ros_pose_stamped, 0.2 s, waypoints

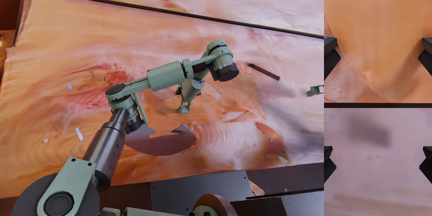R 400 -464 34, 24 -1 -97, -2 -100 1, 75. L 423 133 -1, 1 19 -98, -100 7 0, 74. Camera 38 296 755, 43 -11 -89, -11 -99 6
right_pose: {position: {x: 0.4003, y: -0.4640, z: 0.0343}, orientation: {x: 0.993, y: -0.009, z: 0.119, w: 0.005}}
right_gripper: {position: 0.0754}
left_pose: {position: {x: 0.4233, y: 0.1333, z: -0.0005}, orientation: {x: -0.679, y: 0.728, z: 0.066, w: 0.069}}
left_gripper: {position: 0.0741}

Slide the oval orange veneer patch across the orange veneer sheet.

right_pose: {position: {x: 0.4000, y: -0.4641, z: 0.0340}, orientation: {x: 0.993, y: -0.009, z: 0.119, w: 0.004}}
left_pose: {position: {x: 0.4178, y: 0.1314, z: -0.0014}, orientation: {x: -0.675, y: 0.732, z: 0.066, w: 0.067}}
left_gripper: {position: 0.0754}
